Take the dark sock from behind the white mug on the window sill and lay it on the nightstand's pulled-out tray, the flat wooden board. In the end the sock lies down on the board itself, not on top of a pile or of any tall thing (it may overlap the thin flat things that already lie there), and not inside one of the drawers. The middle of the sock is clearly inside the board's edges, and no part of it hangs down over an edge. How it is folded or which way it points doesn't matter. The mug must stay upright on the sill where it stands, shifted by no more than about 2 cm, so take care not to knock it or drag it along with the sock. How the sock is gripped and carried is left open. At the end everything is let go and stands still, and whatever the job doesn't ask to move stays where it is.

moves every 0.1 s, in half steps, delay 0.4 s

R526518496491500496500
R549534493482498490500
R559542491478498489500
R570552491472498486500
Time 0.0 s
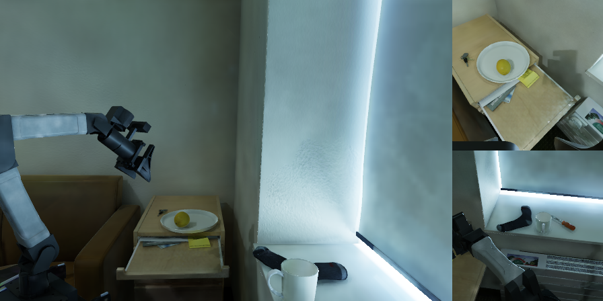C508 R428557502546563563581501441073

R572554488471498483500
R577552487469498481500
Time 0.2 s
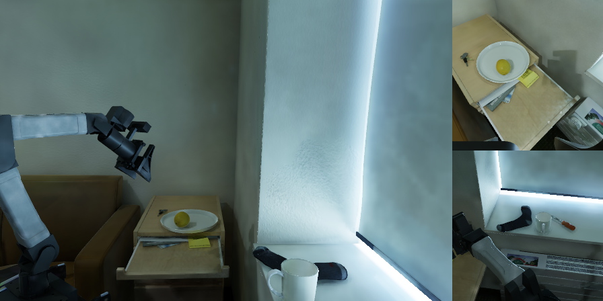C508 R429558502546563562581499441073

R582556484468498480500
R584560484468496480500
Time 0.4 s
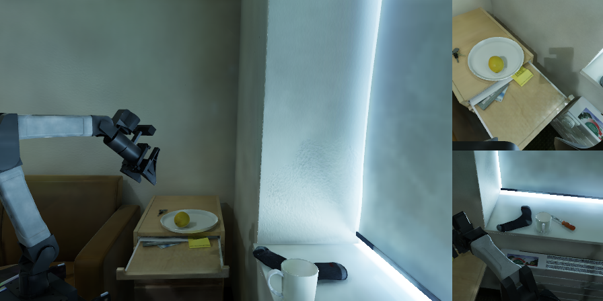C508 R433561502547566559581495441073

R584558484468496480500
R584558482468496480500
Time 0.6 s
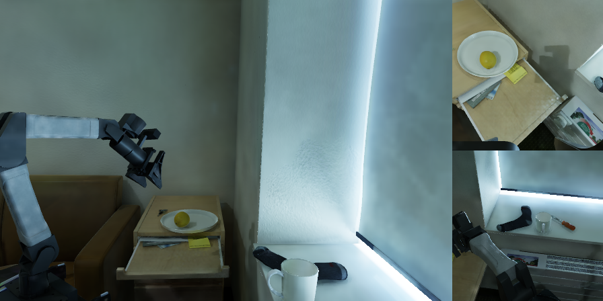C508 R438565501549567555581488442073

R584558482466496480500
R582556482468498480500
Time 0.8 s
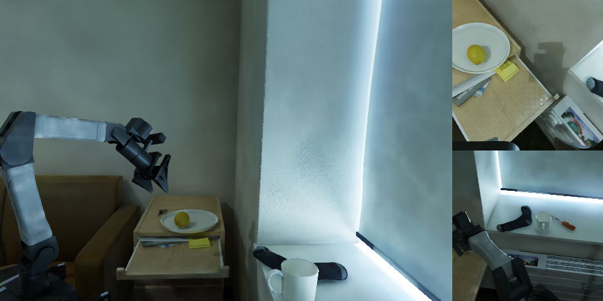C508 R444569500552569550580481444073

R584554482466498480500
R586552482466498478500
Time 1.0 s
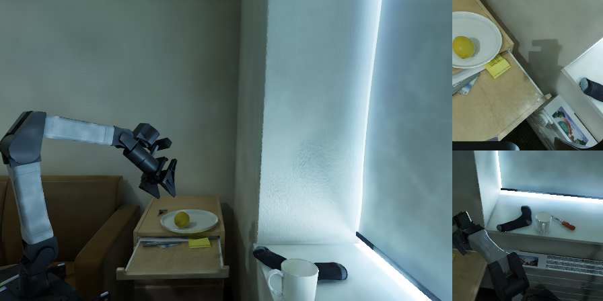C508 R450573500554571546580474446073

R586548484468498478500
R588544483468498478500
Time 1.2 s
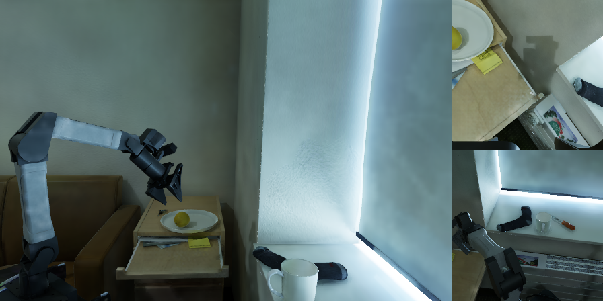C508 R456577499556572541579467449073

R590542483468498478500
R590540483470498477500
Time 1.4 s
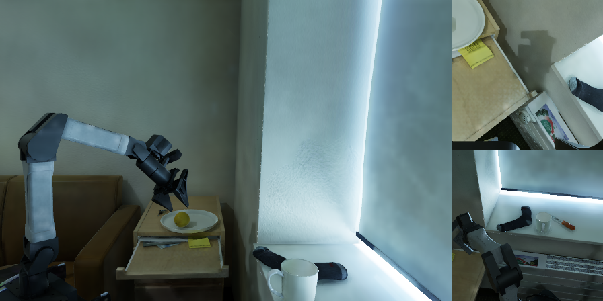C508 R461582498559573535578460452073

R588544483468498478500
R588546483468496478500
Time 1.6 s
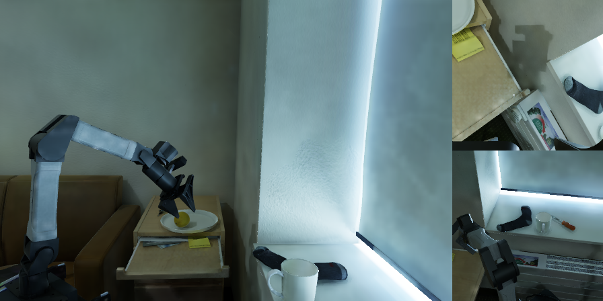C508 R467587497561573530577454456073

R586544484468496478500
R586546482468498478500
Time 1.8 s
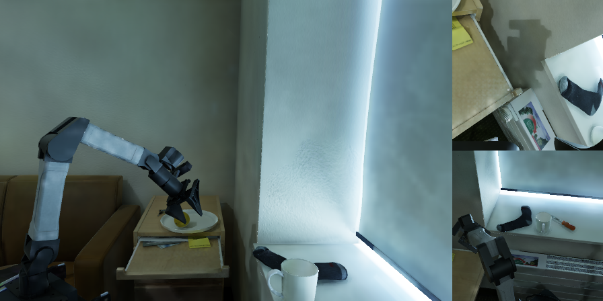C508 R473590496564573525575447460073

R588546481466498478500
R586544480468498478500
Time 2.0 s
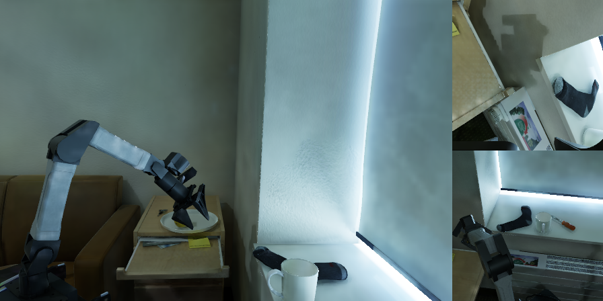C508 R478594495567571521573442465073

R584544480466498480500
R579542479468500480500
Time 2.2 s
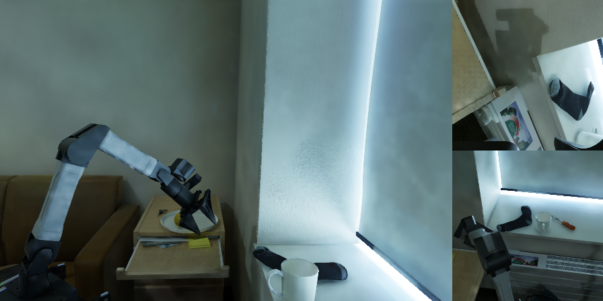C508 R484599494570570516571436470073

R572536481471500481500
R557532482475500484500
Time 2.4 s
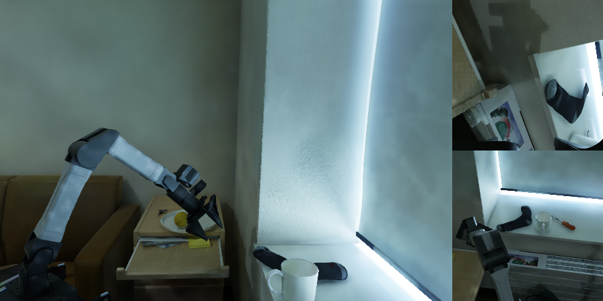C508 R490603494573568512568431476073

R547526482478500489500
R542522485480500489500
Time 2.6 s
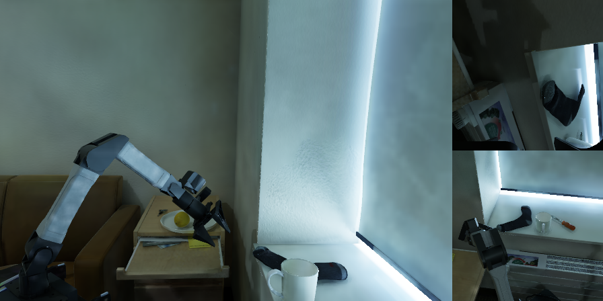C508 R496606493575565508565427481073

R536520488483500492500
R528522486485500495500
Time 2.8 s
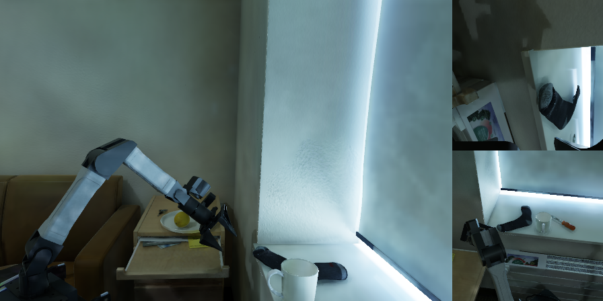C508 R501609492578563504562423486073

R522524484486500497500
R520526484486502497500
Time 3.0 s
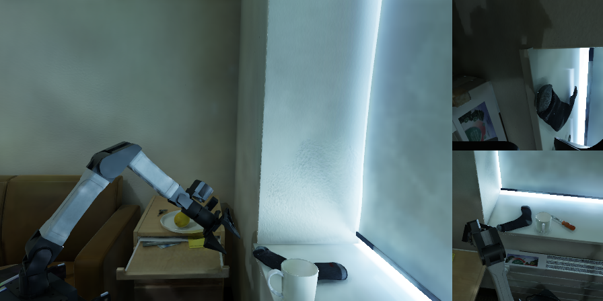C508 R505611491580560502560421490073

R520528484486502497500
R520528486488502497500
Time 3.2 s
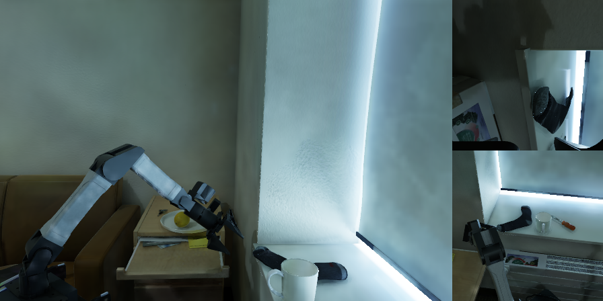C508 R507611492581558501558419492073

R514526485490502500500
R509522486492502500500
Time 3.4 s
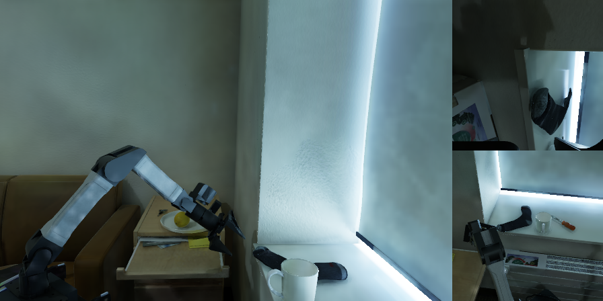C508 R509612491582557500557418494073

R507518487492502500500
R505518489494502501500
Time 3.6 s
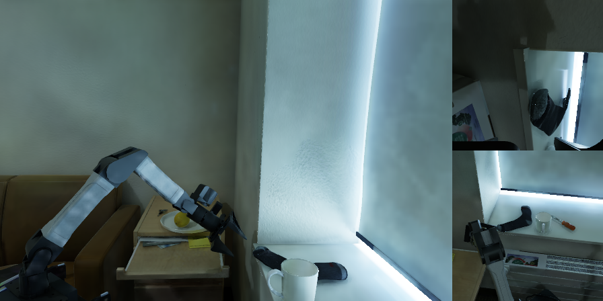C508 R510613491583556499556418496073

R503520488494502501500
R503520488493502503500
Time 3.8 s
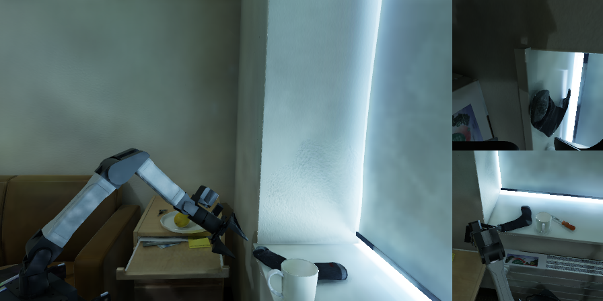C508 R511613491583556499556417497073

R501520488493502503500
R500514490
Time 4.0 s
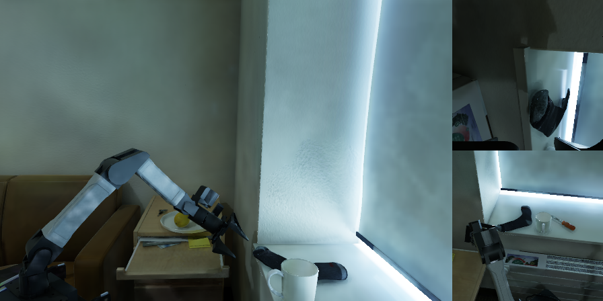C508 R511613491583556498556417497073

R499504494
hold
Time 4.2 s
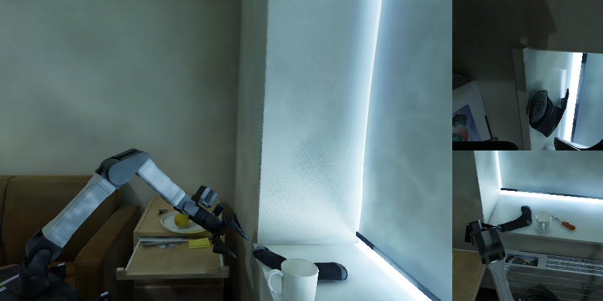C508 R511614491583555498555417497073

hold
hold
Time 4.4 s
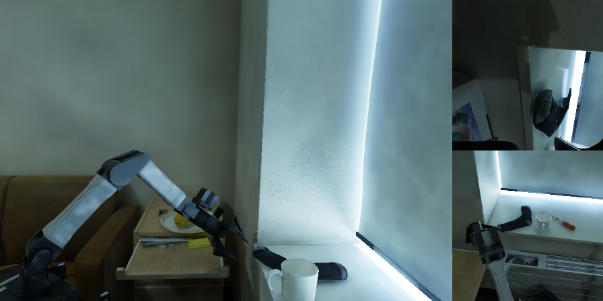C508 R511615490583556497556417499073

R518502500500500498500
R537504500
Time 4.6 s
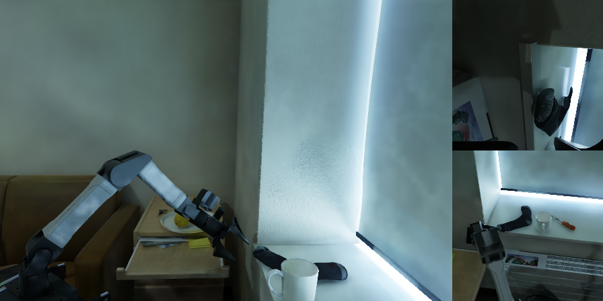C508 R512616489583556496556417499073

R556506498501500494500
R562510496
R558514497499498496500
